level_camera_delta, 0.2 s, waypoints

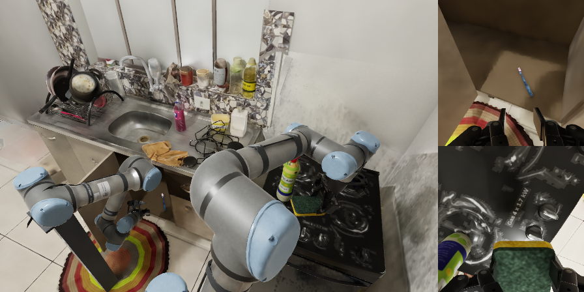R 351 771 548, -24 97 -2, 5 -1 -100, 66. L -483 1357 926, 0 67 75, 100 0 0, 41. Camera 1628, 0 66 75, 100 0 0

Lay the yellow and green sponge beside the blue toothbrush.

R447458493500500500460 L500500500499499501499
